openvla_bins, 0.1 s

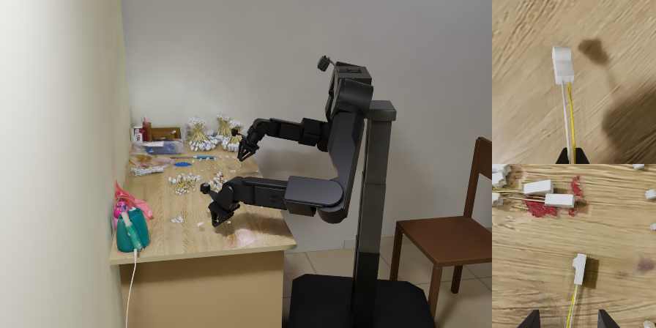R -24 -28 2198, -53 83 15, -24 -32 92, 32. L -103 199 1634, -39 73 56, 55 -30 78, 3. Camera 798, 0 -94 -34

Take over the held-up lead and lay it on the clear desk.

128 128 129 129 128 127 86 128 129 126 127 128 128 0
